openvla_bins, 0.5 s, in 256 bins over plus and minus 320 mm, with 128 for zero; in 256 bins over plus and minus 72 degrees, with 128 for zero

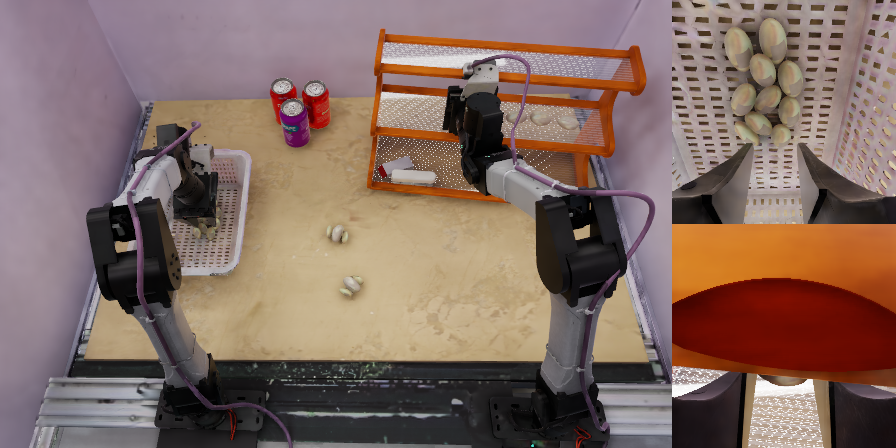R 271 -253 1046, 6 -75 65, 100 1 -8, 42. L -288 -9 1078, 6 25 97, 100 -3 -5, 36. Camera 963, -4 -51 -86

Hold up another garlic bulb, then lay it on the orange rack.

125 140 118 128 128 128 164 132 113 103 128 128 128 104
